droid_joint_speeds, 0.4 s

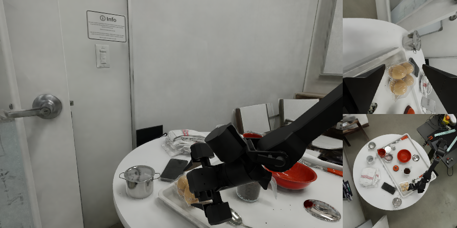R joints 38 139 89 8 23 -52, 508 313 96, 79 12 -61, 62 -23 75, 84. Camera 175 659 419, 75 -61 -25, -63 -78 2

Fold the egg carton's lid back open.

[-0.03, 0.18, 0.16, 0.08, -0.02, -0.40, 0.01]
